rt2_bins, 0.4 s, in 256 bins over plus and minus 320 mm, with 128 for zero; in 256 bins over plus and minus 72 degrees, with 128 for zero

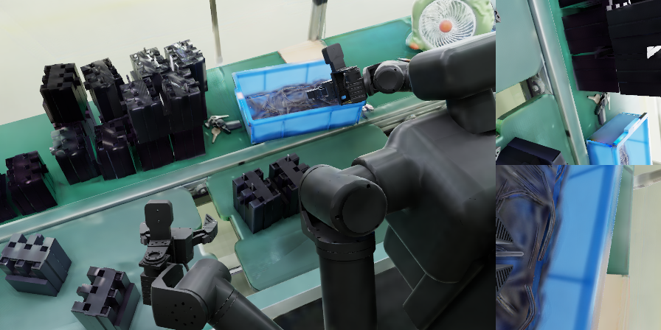R 631 -109 54, 71 8 -70, 11 -99 0, 21. L 268 441 160, 76 -32 -57, -38 -92 2, 108. Camera -298 512 1031, 58 -24 -78, -39 -92 0

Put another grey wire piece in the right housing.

0 128 128 126 128 127 127 255 128 128 128 128 128 128 0
